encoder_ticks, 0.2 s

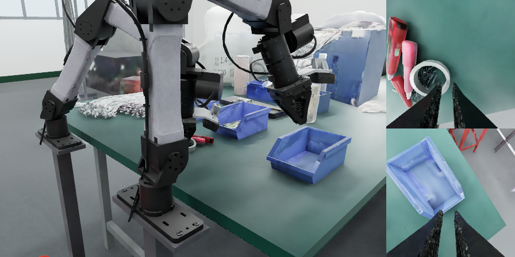R joints -7 90 73 -54 16 23, 340 -350 147, 27 -31 -91, -57 -81 11, 21. L joints -59 125 96 -65 -9 -18, 231 -68 33, 10 13 -99, -65 -74 -17, 20. Camera -289 -683 357, 63 70 -33, 74 -67 0
1967,3075,2879,1436,2229,2312,21,1380,3473,3145,1313,1946,1838,20

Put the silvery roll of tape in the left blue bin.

1967,3075,2878,1436,2229,2312,22,1382,3482,3124,1357,1946,1840,20
